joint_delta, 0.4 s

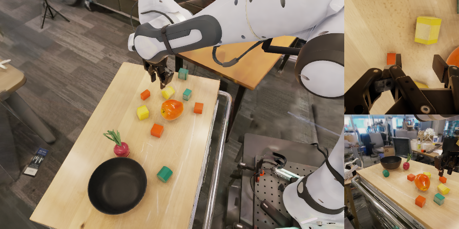R joints -6 23 -19 -102 10 123 -91, 595 -248 82, 1 1 -100, -88 47 -1, 49. Camera 384 329 722, 15 -57 -81, -97 -26 0

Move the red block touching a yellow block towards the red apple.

R507560507585502470535497
